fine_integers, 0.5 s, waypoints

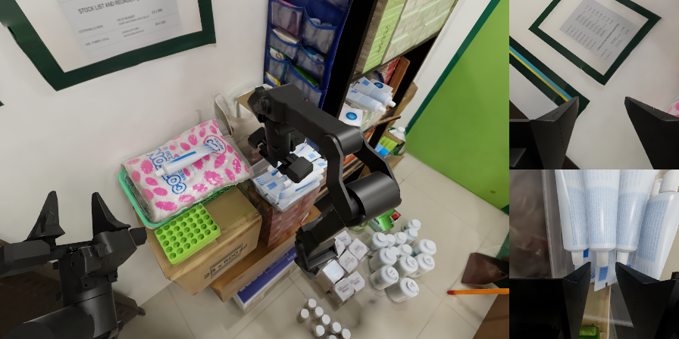R 222 -308 122, -1 -14 -99, -100 -3 1, 29. L 256 104 340, 88 -31 36, 10 -62 -78, 56. Camera -65 10 663, 48 -38 -79, -63 -78 0
22151,-30836,12169,21785,-21097,1406,2930,25642,10358,33994,-12082,9438,-21106,5631

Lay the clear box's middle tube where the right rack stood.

22161,-31282,9501,21990,-20864,1438,0,25638,10362,33998,-12080,9439,-21102,5582
